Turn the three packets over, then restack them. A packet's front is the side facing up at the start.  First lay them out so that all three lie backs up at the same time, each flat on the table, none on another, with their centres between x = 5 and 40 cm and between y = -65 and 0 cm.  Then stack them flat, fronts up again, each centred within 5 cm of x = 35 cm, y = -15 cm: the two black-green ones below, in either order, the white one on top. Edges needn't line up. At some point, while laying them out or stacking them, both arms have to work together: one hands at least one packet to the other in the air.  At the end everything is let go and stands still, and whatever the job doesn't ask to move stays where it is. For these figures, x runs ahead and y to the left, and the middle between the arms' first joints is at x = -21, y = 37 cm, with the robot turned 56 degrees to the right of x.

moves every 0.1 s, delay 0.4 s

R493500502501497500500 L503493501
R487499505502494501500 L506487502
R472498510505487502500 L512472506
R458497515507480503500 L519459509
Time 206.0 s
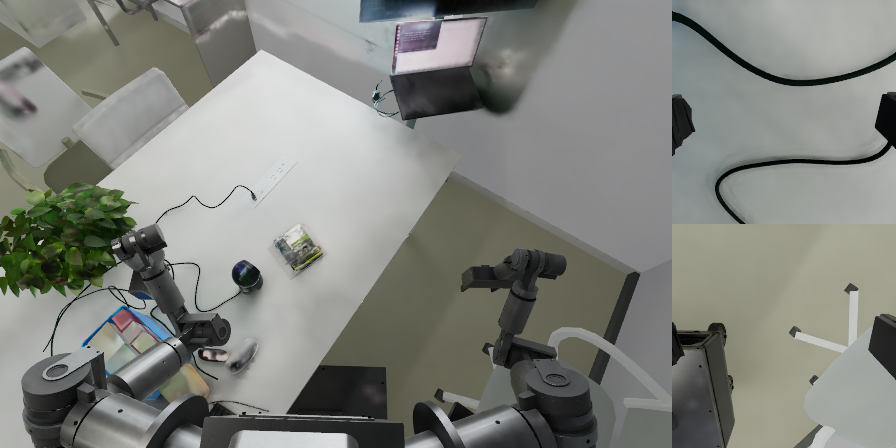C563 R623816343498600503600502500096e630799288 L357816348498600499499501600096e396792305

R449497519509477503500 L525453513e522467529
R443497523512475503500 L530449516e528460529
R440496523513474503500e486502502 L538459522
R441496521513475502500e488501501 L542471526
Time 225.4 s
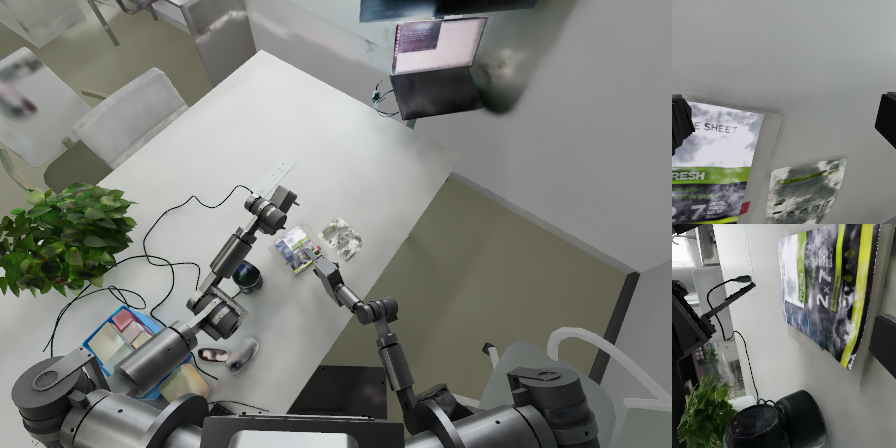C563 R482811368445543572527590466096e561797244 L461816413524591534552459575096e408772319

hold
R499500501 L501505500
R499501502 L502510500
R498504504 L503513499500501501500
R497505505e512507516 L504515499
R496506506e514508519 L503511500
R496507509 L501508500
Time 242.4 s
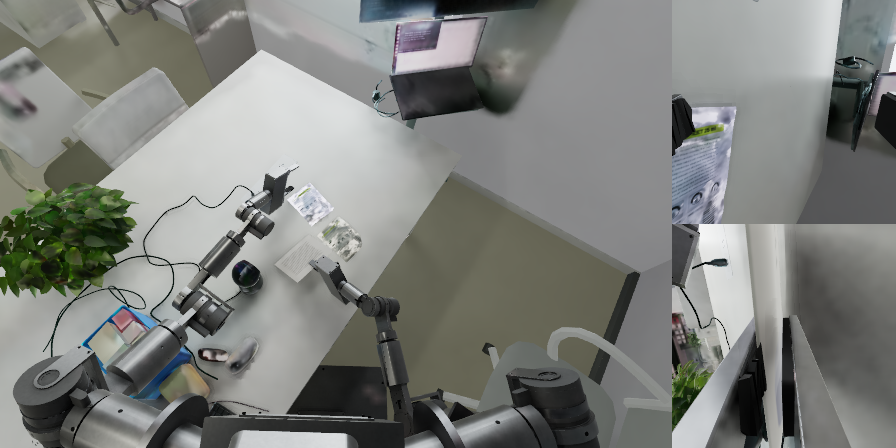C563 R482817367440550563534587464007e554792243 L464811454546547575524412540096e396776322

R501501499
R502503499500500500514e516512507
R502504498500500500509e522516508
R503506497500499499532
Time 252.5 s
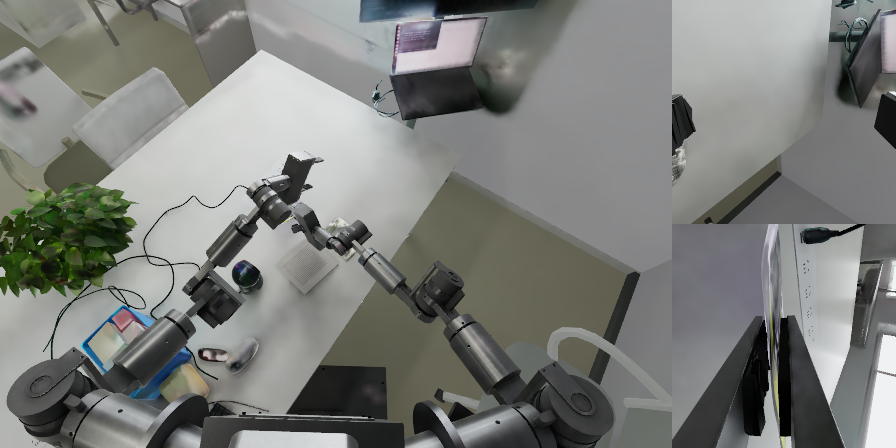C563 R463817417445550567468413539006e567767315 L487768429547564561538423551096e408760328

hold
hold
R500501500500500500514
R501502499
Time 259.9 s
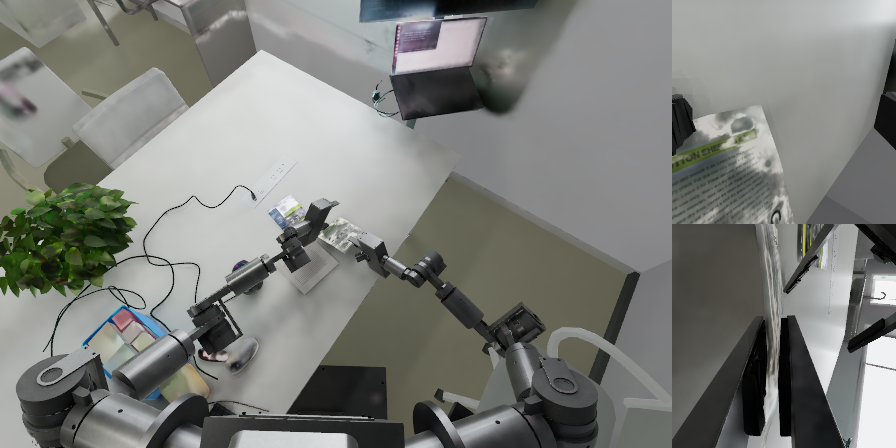C563 R516820392437544564469410531006e630797296 L500823419547564560539423551095e408776315

hold
L497493504
L494487507
R502493498502500503500 L483472511
R503486497504500505500 L472460513
R507477494502502513500 L458454502
R509467491501505522500 L446451491
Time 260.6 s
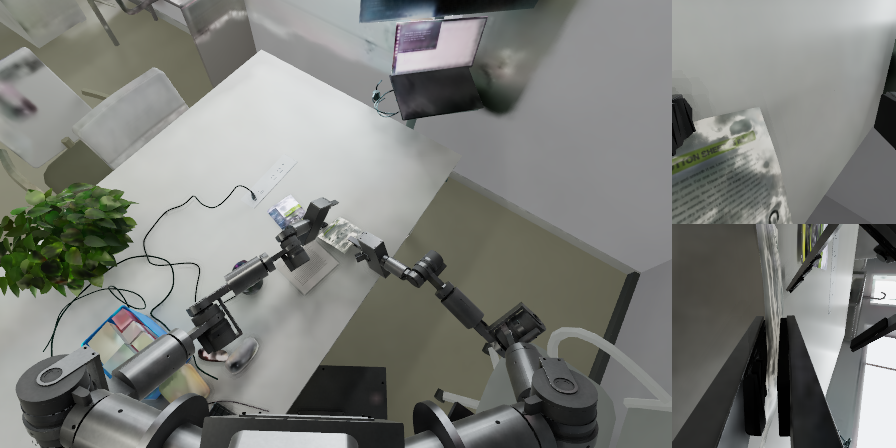C563 R516820392437544564469410531005e631797295 L499820421547564560539423551095e405776316

R503473495490509530500 L440464487492499506500
R495477499480511538500 L435472485483498513500
R479488507472512538500 L441481487477497518500e506462530
R466498514466511537500 L443492487472496522500e520447532
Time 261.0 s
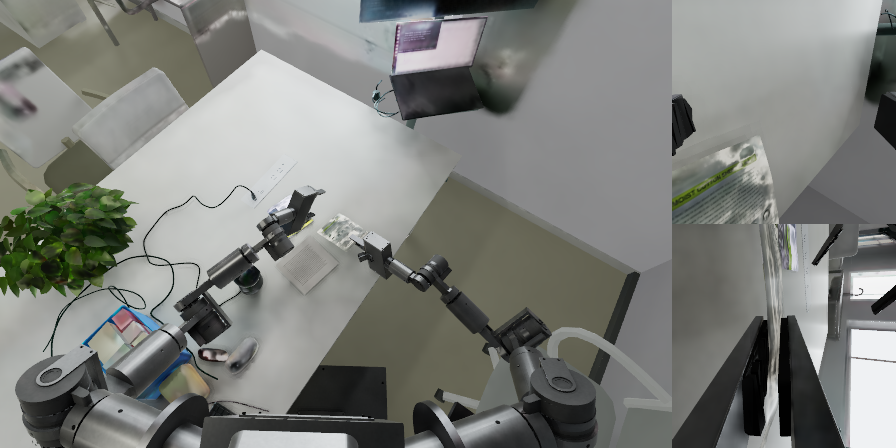C563 R519808389432525569497405532005e630800288 L478800419545568558541426554096e394774323

R461498516466510536500 L466493492480497514500
R461498517467511536500 L481494498489498508500
R461497518466512538500 L490498499495500504500
R460497516466511538500 L498498500
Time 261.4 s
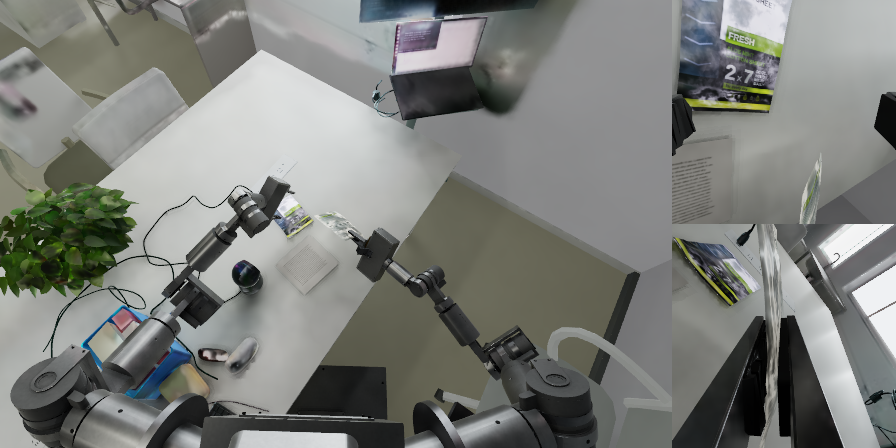C563 R509803393433519572552443564005e612805279 L452796412521593529553464577096e391764331

R460497516467511537500 L500499500
R461497517467512537500
R461497517468512537500
R460497517468512539500e457469512
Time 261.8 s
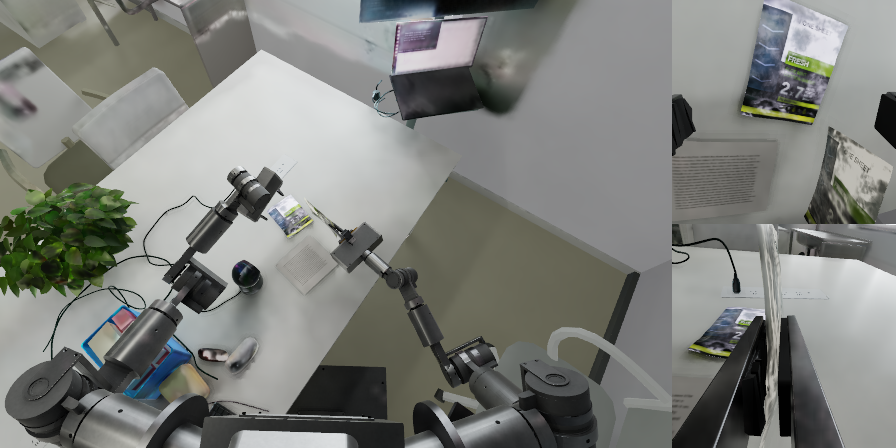C563 R492803401435520573576517563006e582800276 L448795411516596523554472579096e394756336

R461496517468512537500e465468517
R462498517468512536500
R469511518466513521500
R475525520461511506500
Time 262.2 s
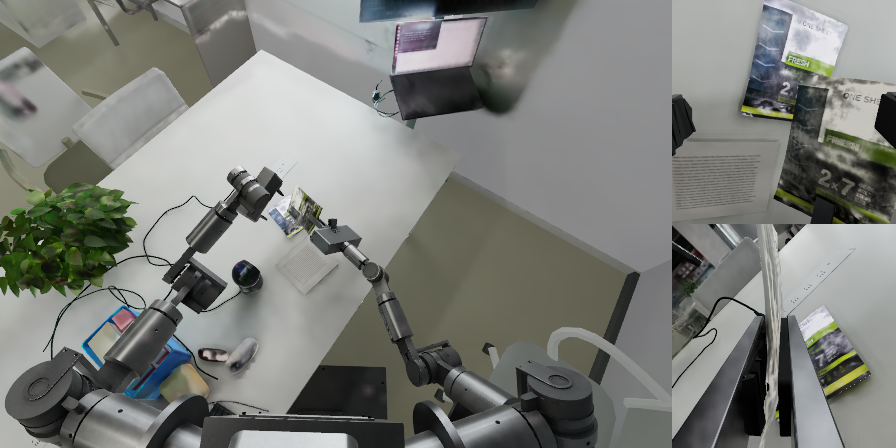C563 R478803408437521574559575529005e561789278 L448795411516596523554472579096e394756336

R481530515467509502500e484441547
R482531508473507501500e500454549
R487520504483504501500e506472536
R494509503493502501500e507487521
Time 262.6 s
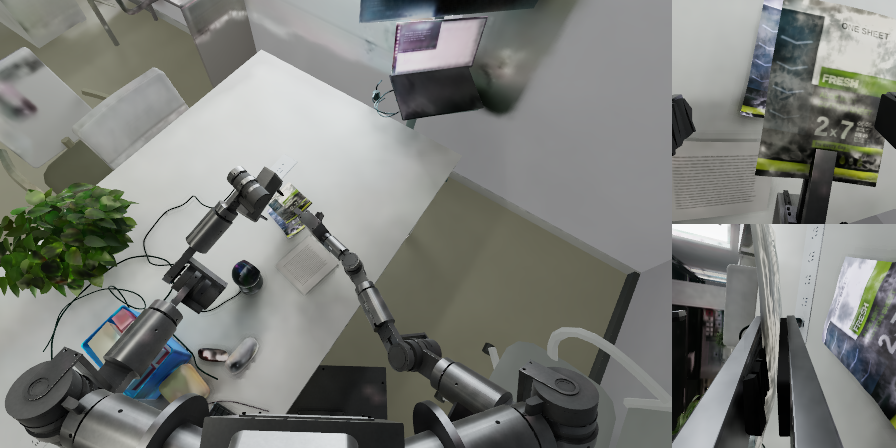C563 R467806415441534574534593485005e550774287 L449794412516596523554472579096e394756336

R500502502
hold
hold
hold
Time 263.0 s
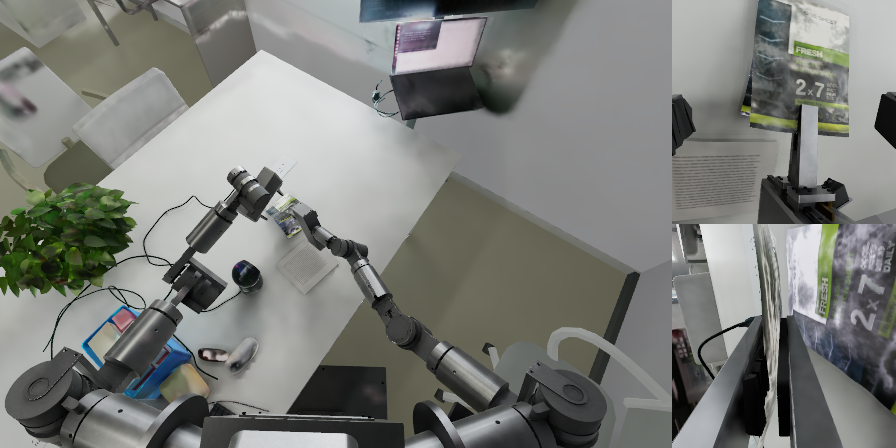C563 R462815417445550567532587462005e548763298 L449794412516596523554472579096e394756336

R500500500500500500514
R500501500
R501503499500500500513
R502504498500500500508
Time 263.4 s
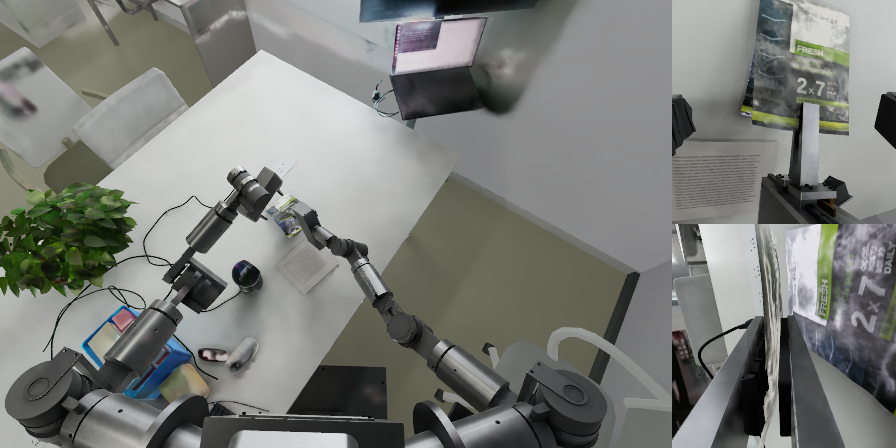C563 R463815417445550567532587461010e549763299 L449794412516596523554472579096e394756336

R502505497500500500530
R502506496500500500528
R502506496500500500533
R502506496500500500527
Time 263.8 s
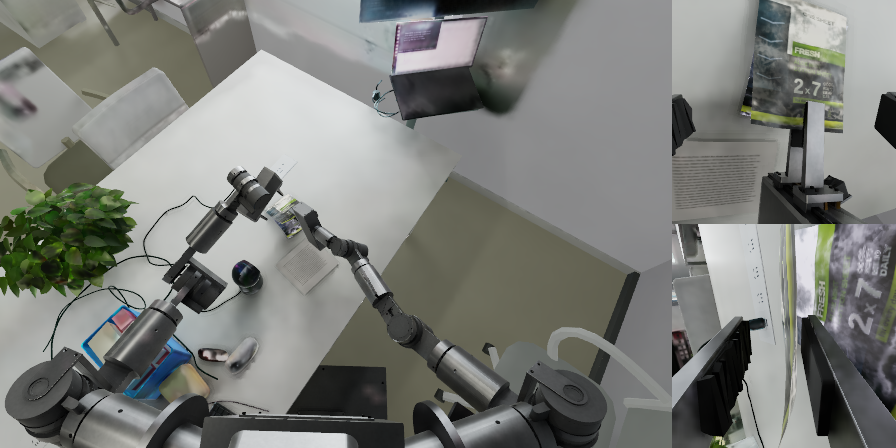C563 R463816417445550567532587462028e549763299 L449794412516596523554472579096e394756336

R507503491500500500520e499515485
R511500486500500500514e496520475
R514488474
R517476463
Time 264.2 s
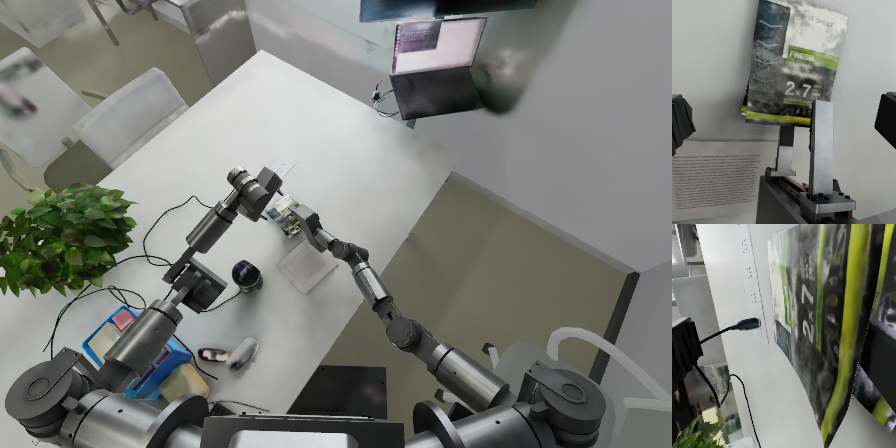C563 R464819415445550567532587462082e548766294 L449794412516596523554472579096e394756336

R519478453500499500500
R519484449501498501500e507532447
R521498444502498501500 L505507496
R523508441502498501500 L510513492
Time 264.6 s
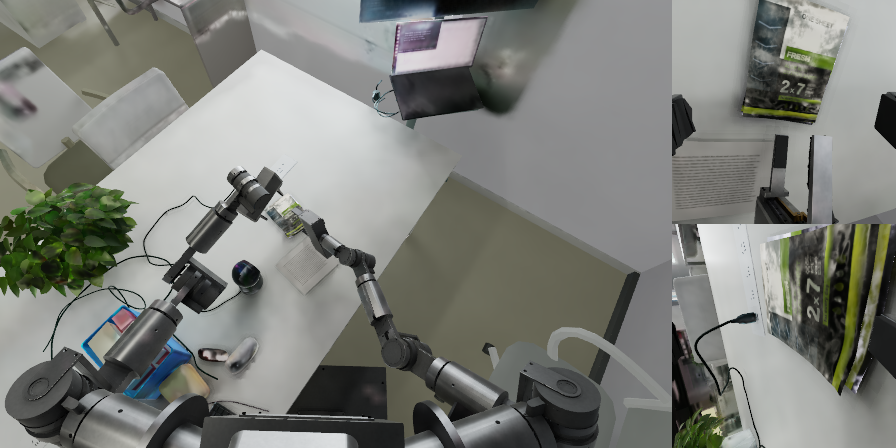C563 R471813405445550567532587462096e546774279 L449794412516596523554472579096e394756336

R523509441501498502500e526530445 L521527484
R524510440501498501500e536532448 L532540476
R521510446502497500500 L534544473
R518509453 L533543473
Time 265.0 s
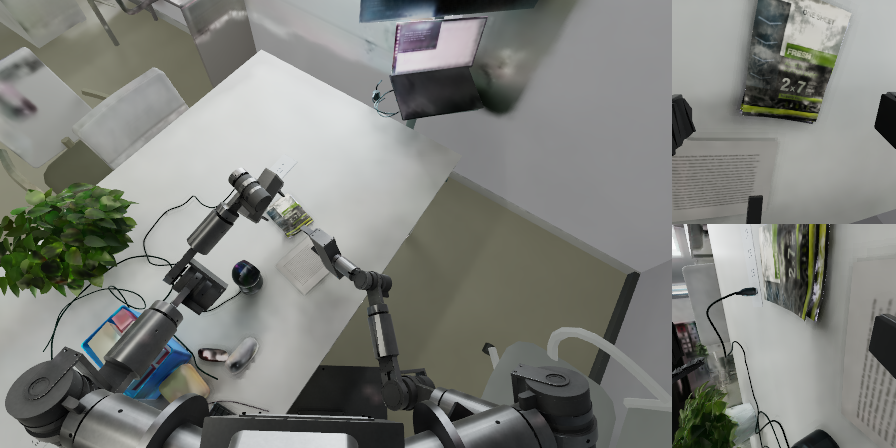C563 R481809382442547567531588465096e548785254 L451797410516596523554472579096e395759334

R513507468500499500500 L524531480
R508504481e531518492 L515519487e512507488
R504502492e526516502 L506508495
R502503498 L502503498
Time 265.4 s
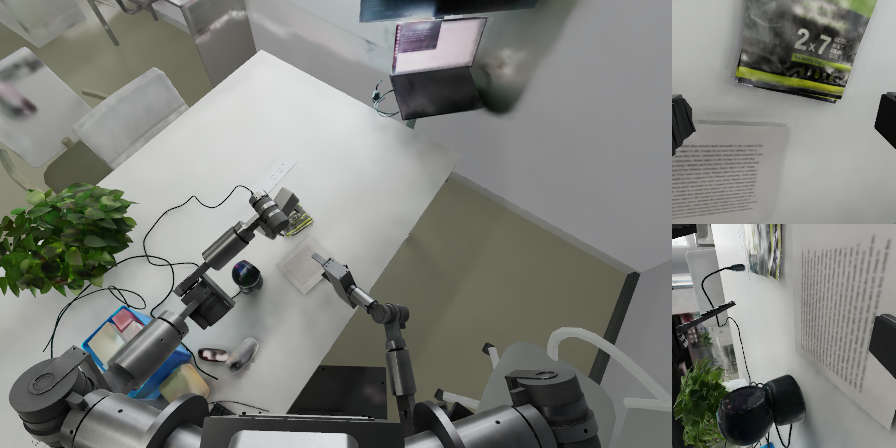C563 R491811359439544566531590468096e560795235 L465815400516596523554472579096e401766327

hold
hold
hold
R500501501 L501505500
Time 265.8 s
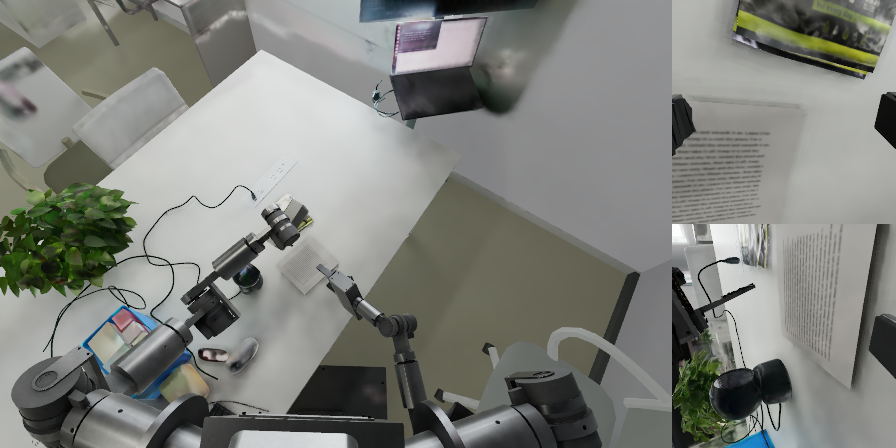C563 R493812354439544565531590468096e567799230 L469819397516596523554472579096e404769323

R499502502 L502511501
R498503503e515510512 L502514501
R497505505e519512515 L502515501
R497507507 L501512501
R496506506 L500508500
R496506506 L500507500
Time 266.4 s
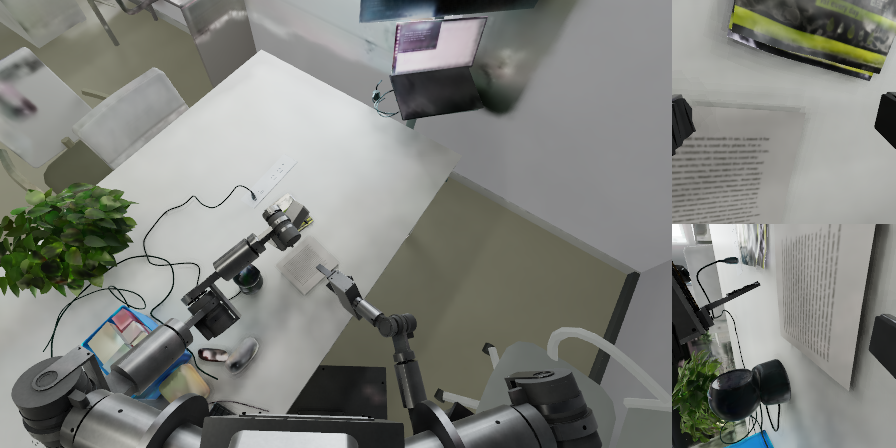C563 R492813354438544565530590468096e568800232 L470823398516596523554472579096e405770322

R496507507500499501500e512507514 L500506500
R495507507e514507516 L500505499
R497507507 L500504499
R497506506 L500504500
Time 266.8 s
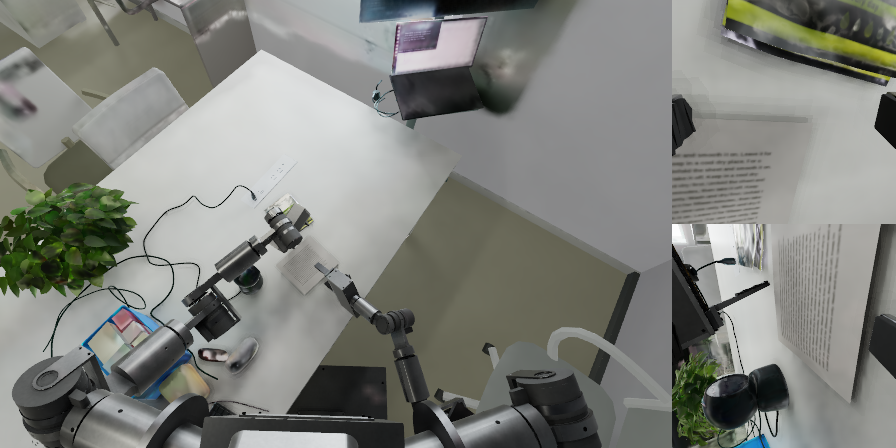C563 R490816357438544565530590468096e573803238 L470828398516596523554472579096e405770322

R496506505 L500504500
R497504504 L500504500
R499502503e508503508 L500504500
Re508504506 L499503500
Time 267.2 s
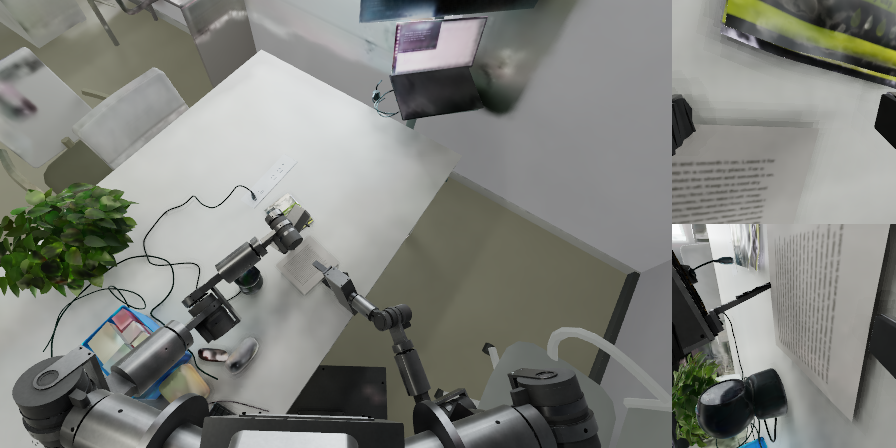C563 R489819360438544565530590468096e575804241 L470829398516596523554472579096e405771321

L499502500
hold
hold
hold
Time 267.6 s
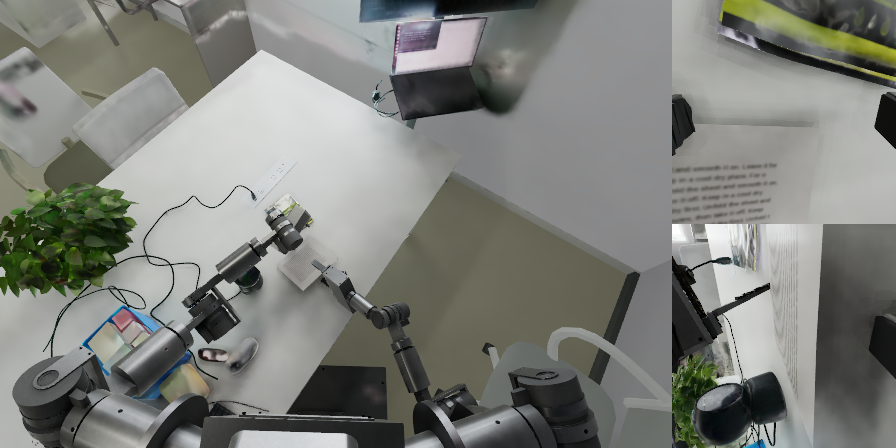C563 R488820361438544565530590468096e576805244 L470830398516596523554472579096e405771321

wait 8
R495500505
R490500510
R489499511
R490499510
R495499506500500500460
R499499501500500500460e506503507 L500501500
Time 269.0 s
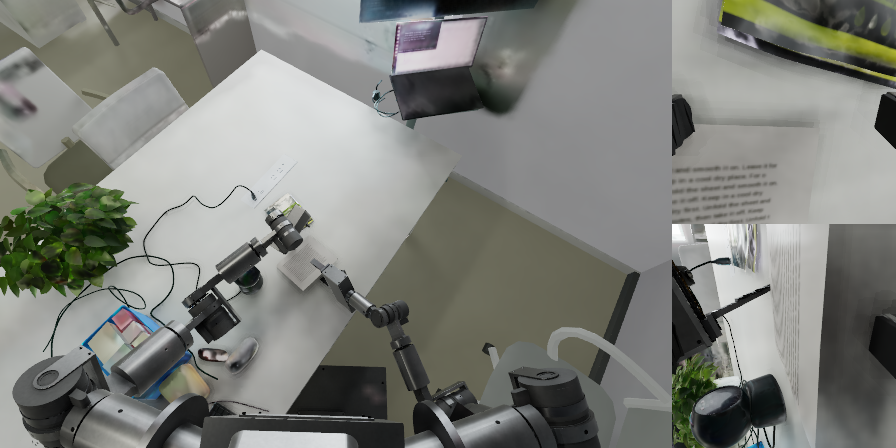C563 R486820363438544565530590468096e575804246 L470830398517596523554472579096e405771321

R500500500500500500460e508503506 L500500500
R501500501500500500460
R500500500500500500464 L499500499
R500500500500500500479 L499499499
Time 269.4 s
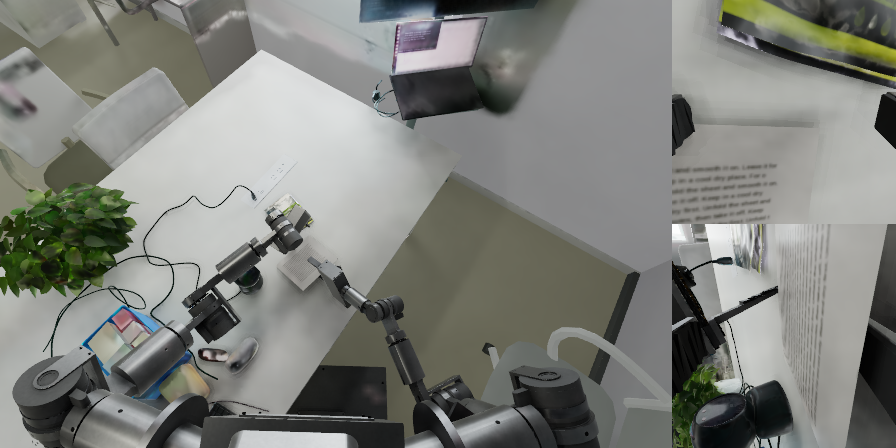C563 R483820366438544565530590468061e574804249 L470830398516596523554472579096e405771321

hold
L500499500
Re506502504 Le497497504
Re506502504 Le497497504
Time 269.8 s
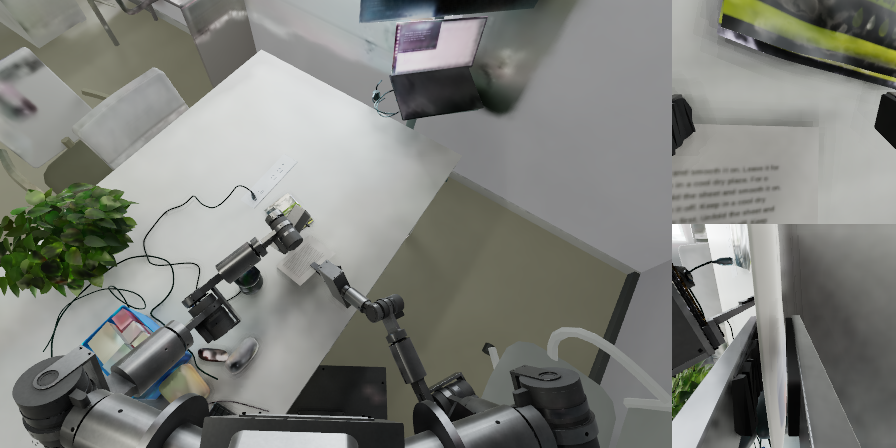C563 R483820366438544565530590468007e575804250 L470830398516596523554472579096e405771321

R500500500500500500505
hold
hold
hold
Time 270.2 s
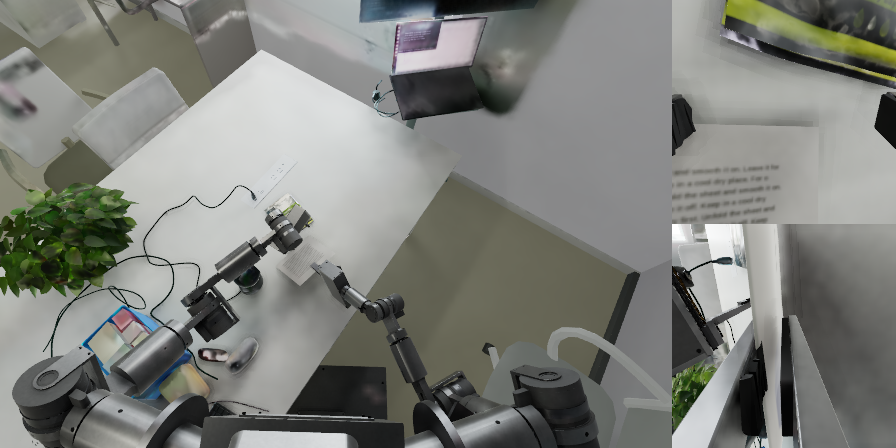C563 R483820366438544565530590468007e576804251 L470830398516596523554472579096e404771322

hold
hold
hold
L497496502
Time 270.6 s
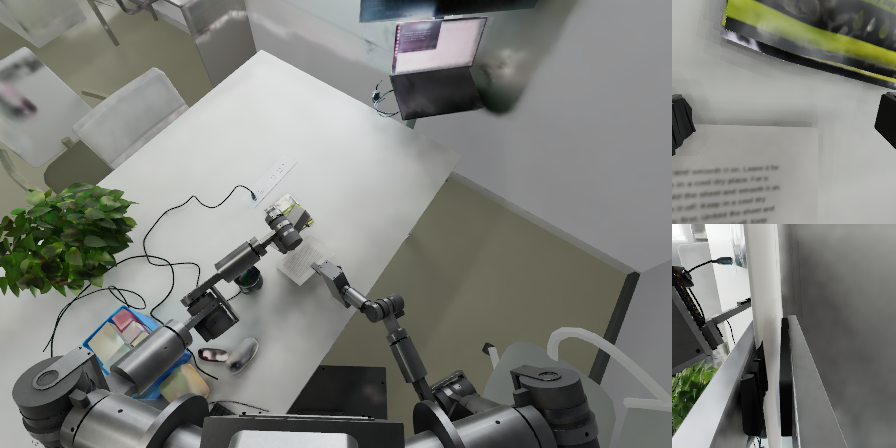C563 R483820366438544565530590468006e576805251 L470830398516596523554472579096e404771322

L495492505
R502493498503500502507 L488482512
R504486496505500504500 L482473517
R507471492515497501500 L482464518
R509456490525494497500 L484459517
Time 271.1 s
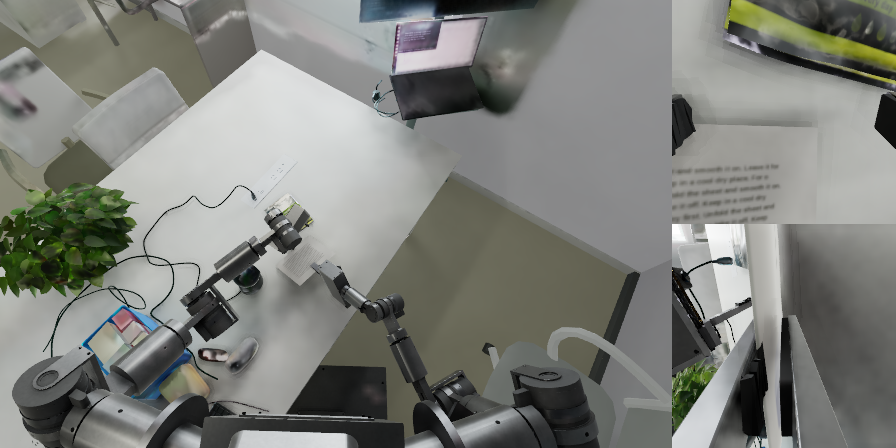C563 R483819366437543565529590469007e578805251 L468827399516596523554472579096e402769324

R511460501534491485500 L490454512
R512467512541489475500 L497450507
R514483528541489468500 L502449504
R516497542541491464500 L503448502e514473509
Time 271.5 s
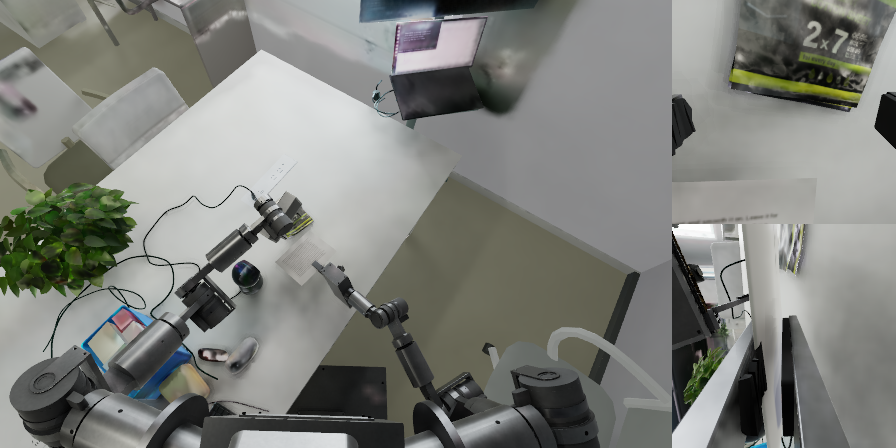C563 R486806363434527570529595491007e588808254 L461814405516596522554472579096e401763329

R516498546541493464500 L505450501e514475507
R516498546542493463500 L508450500501501499500
R516497546541494464500 L517464497508504493500
R516498547542496464500 L527477493514507488500
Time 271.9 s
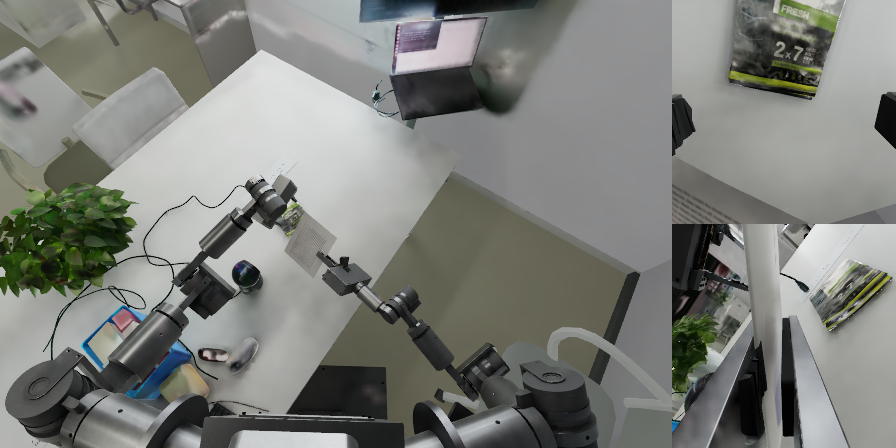C563 R491798374430512571562559551007e608807274 L460792407516596523554472580096e402754334

R514497542538497468500 L532494489517508487500
R512499535533498472500 L535503488518509485500
R508498524522499482500 L523508489511507490500
R505500515512499489500 L513505493507504494500
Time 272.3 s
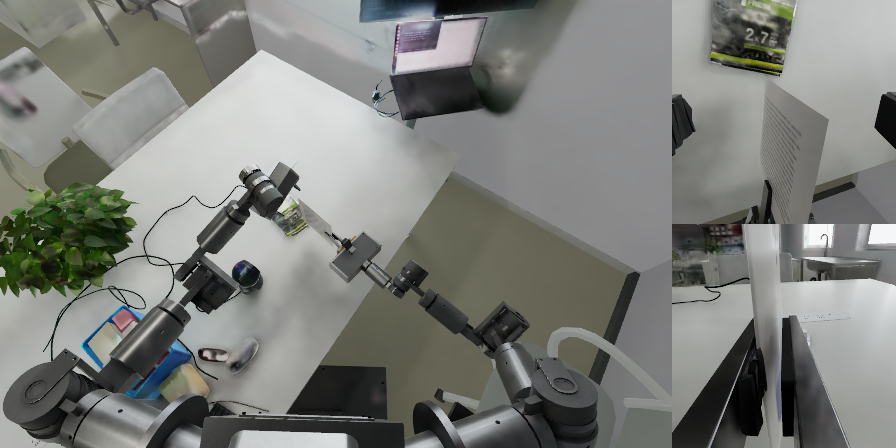C563 R497797394428504570568478570007e622796299 L468775405527591532555458572096e403754333

R502500506505500495500 L506502497504502497500
L501501499
hold
hold
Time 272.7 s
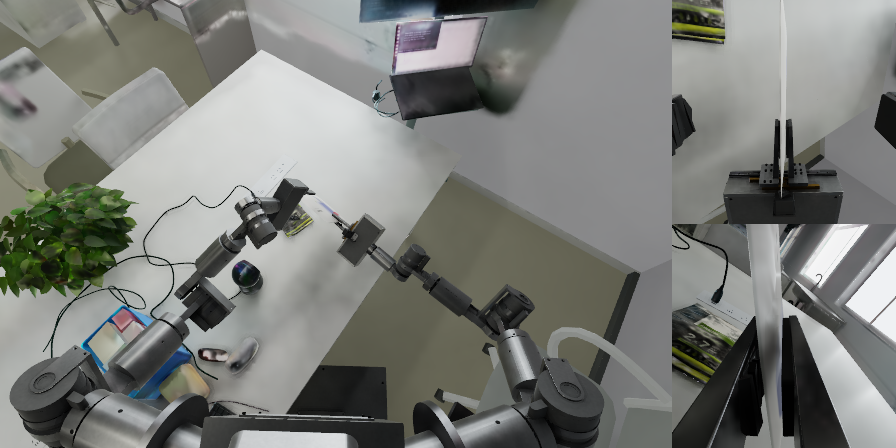C563 R500797405427500569553437556007e624790308 L480776402545577546552436556096e400767327

hold
L503505503500500501472
L506510506500500501472
L511519511500500500466
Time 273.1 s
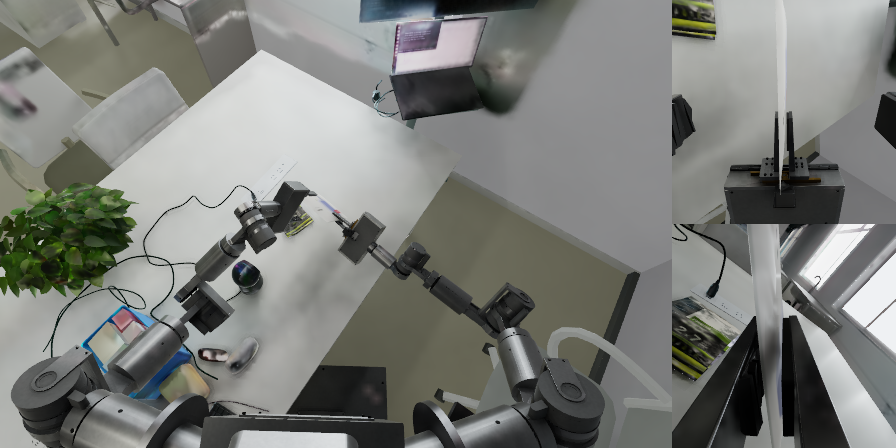C563 R501797405428500569553436556007e624789308 L480777402545576546552435556096e399769325

L516528516500500500473
L512522511500500500472
L507514507500500500478
L503507504500500501474
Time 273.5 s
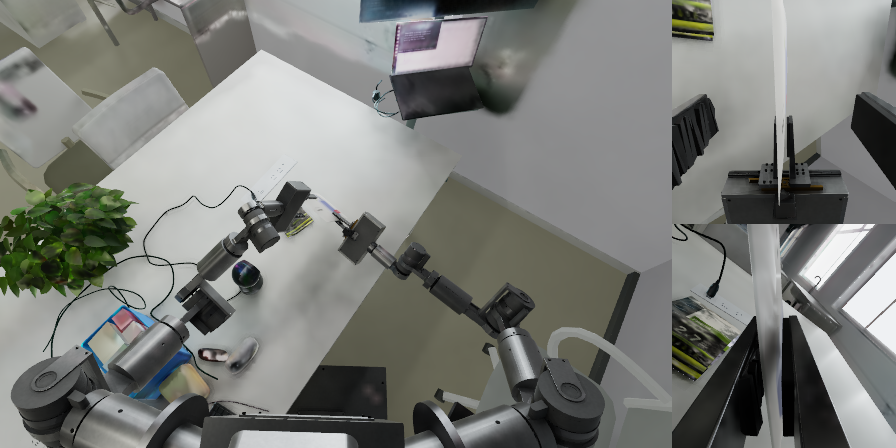C563 R501797405428500569553436556007e624789308 L484783406545576547552435556050e400769325

L500501500500500501478
L501500500500500500495
hold
hold
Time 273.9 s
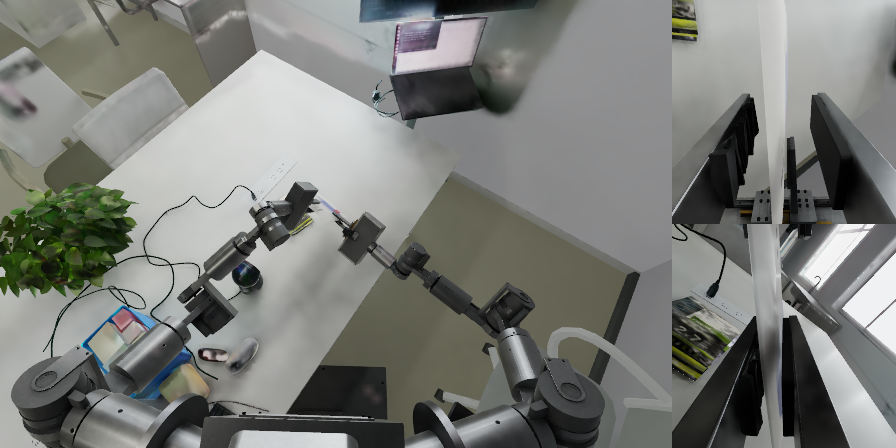C563 R501797405428500569553436556007e624789308 L486788409544577547553436556011e402769324

hold
L500499500500500500505
hold
hold
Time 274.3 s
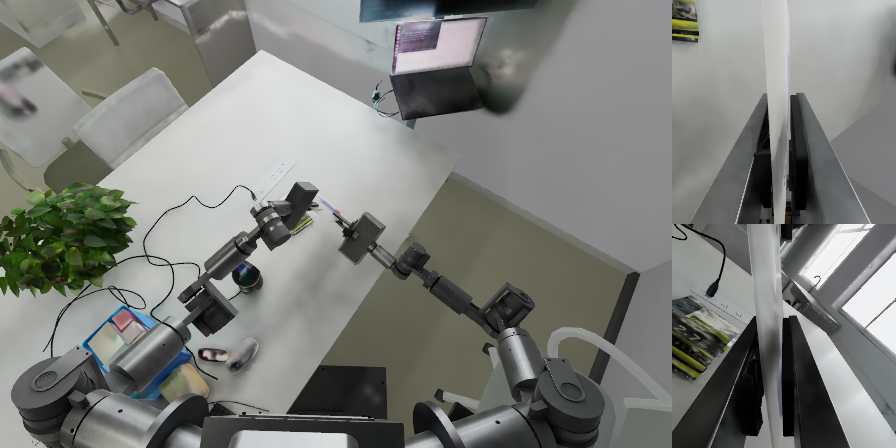C563 R501797405428500569553436556007e624789308 L486788409544577547553436556006e402769324

hold
R500500500500500500523 L500500500500500500507
R500500500500500500523
R500500501500500500507
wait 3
R506500494500500500521
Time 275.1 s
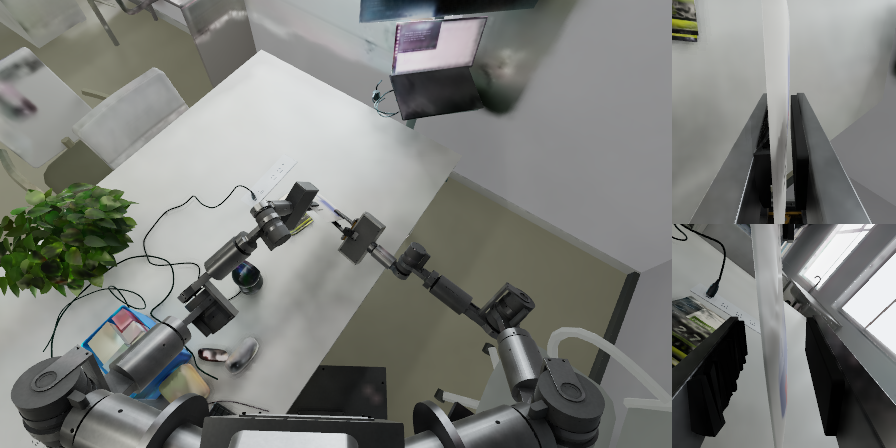C563 R501797405428500569553436556030e624789308 L487788409544577547553436556007e402769324

R512500489500500500521
R525501477500500500540
R536501466500500500540
R546501457500500499521 L494502502502495499500
R551502452500500499507 L489504504503490499500
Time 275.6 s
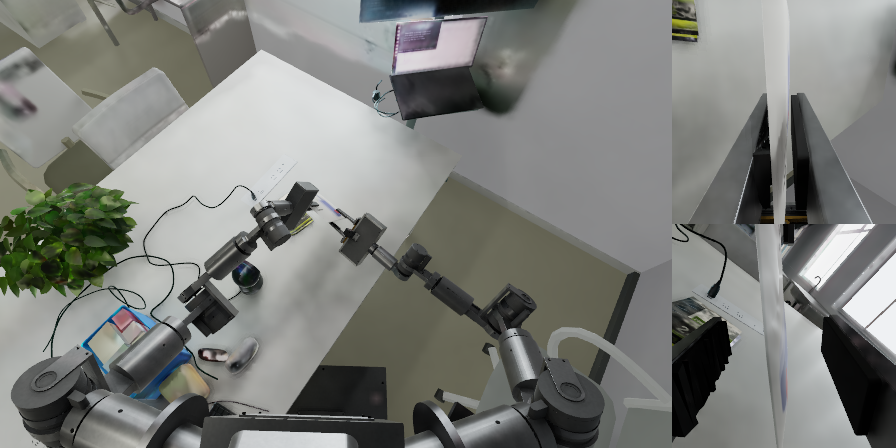C563 R505797401427500569553436556064e632791304 L486788409544577547553436556007e402769324

R547503457 L476511508506480498500
R542503462 L465514513509470497500
R529502474 L457520514511462496500
R517502485 L452521515513457495500
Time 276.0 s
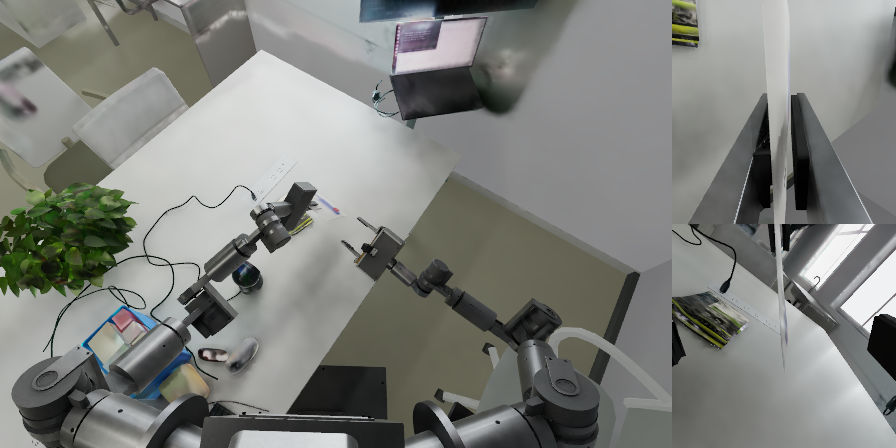C563 R521796385427500569553436556096e646793294 L484789410541575552548434558007e401773321

R508500493e505502488 L461530511510465497500
R502500499 L471537508508474498500
L485533504504487499500e512507482
L497528500e509508483
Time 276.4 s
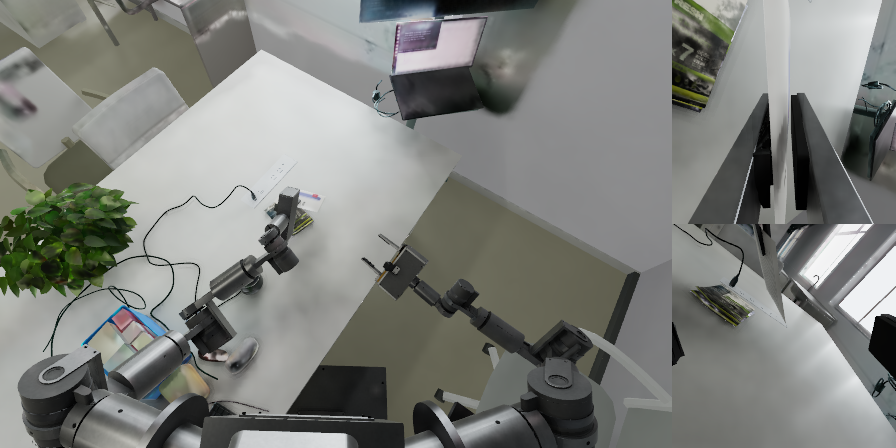C563 R535797373427500569552436556096e660793281 L464795417506561579506421561007e402781312

L500518498
L500509499
L500504500
Le504501496
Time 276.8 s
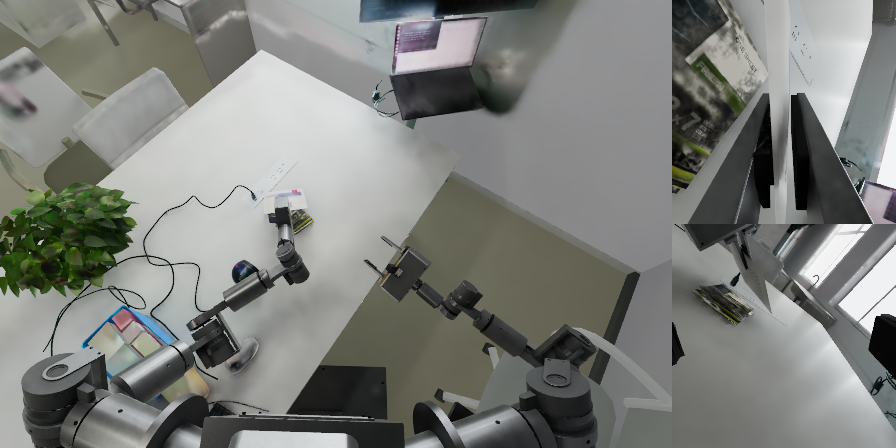C563 R535797372427500569552436556096e661793279 L457809419488556582492417555007e406785306

Le504501496
hold
hold
hold
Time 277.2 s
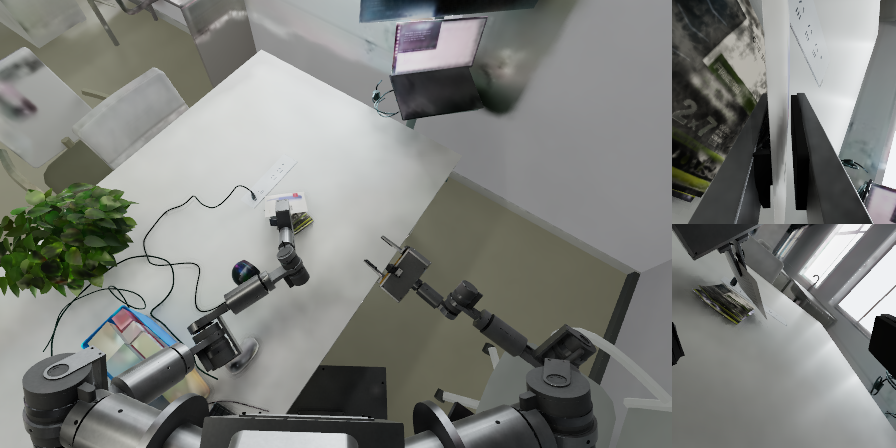C563 R535797372427500569552436556096e661793279 L457811419488556582492417555007e407786304

hold
L500501499500500500514
L500502498
L501504496500500500511
L501506494500500500507
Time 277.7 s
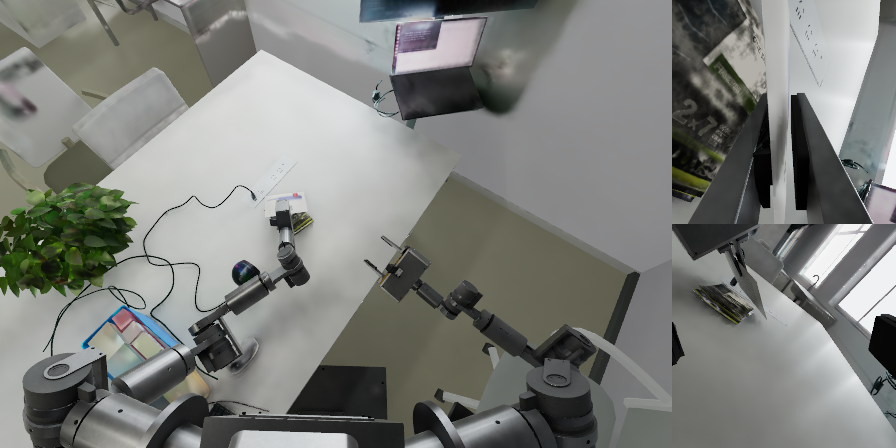C563 R535797372427500569552436556096e661793279 L457812419488556582492417555012e407786303

L501508493500500500530e506506486
L501509492500500500528e508506484
L502511490499500500533
L501510491500500500527
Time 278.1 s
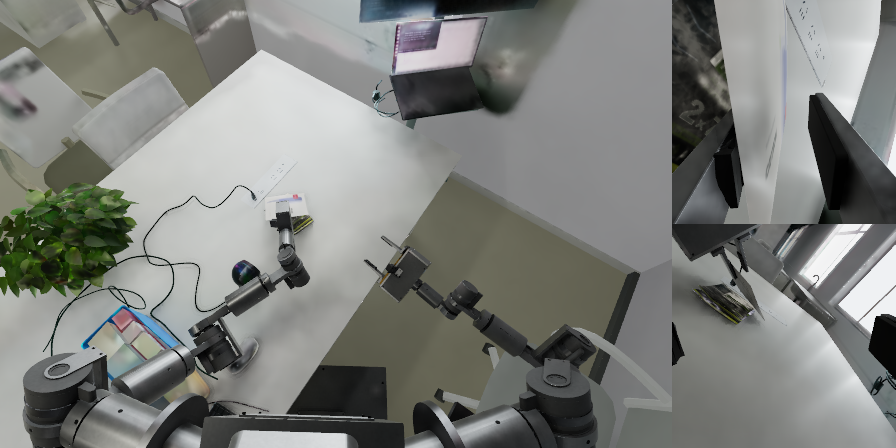C563 R535797372427500569552436556096e661793279 L457813417488556582492417555027e408787301

L502506486500500499520
L503503480500500500514
L503483479493500499500e514498489
L503464479486500498500e524487500
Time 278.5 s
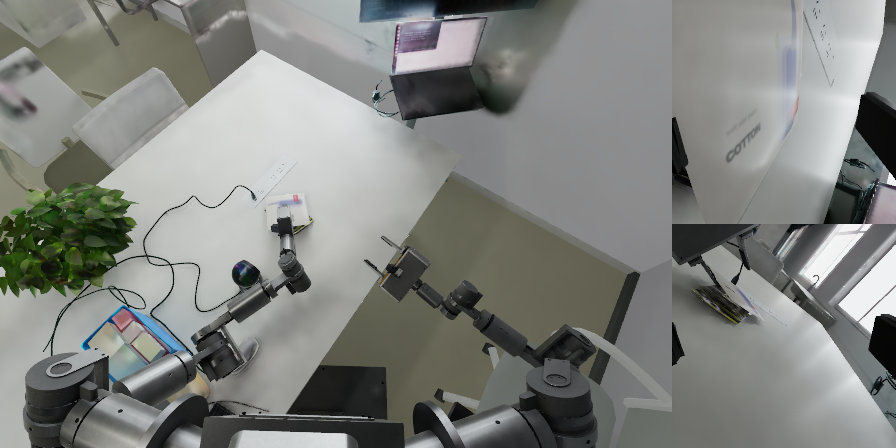C563 R535797372427500569552436556096e661793279 L458817414488556582492417555082e410789296

L504455483483500497500
L504453488483500497500
L504465494488500497500
L503478497493500498500e500483524
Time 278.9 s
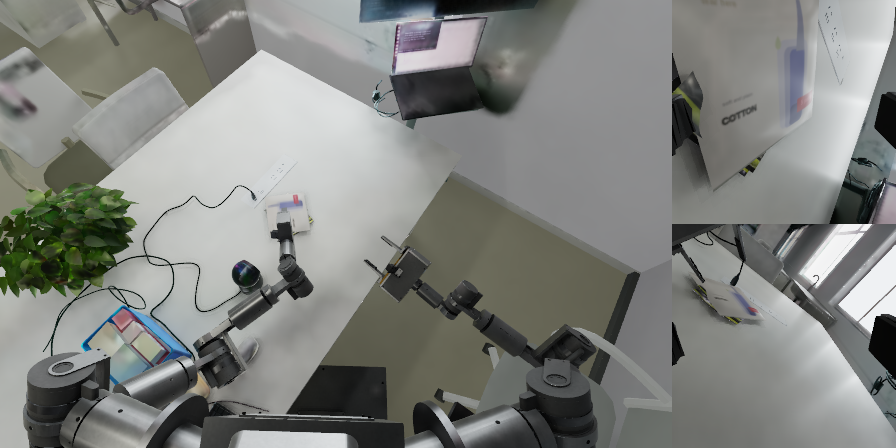C563 R535797372427500569552436556096e661793279 L458810405489565575491424564096e414787295

L501490499e494493516
L498496502
hold
hold
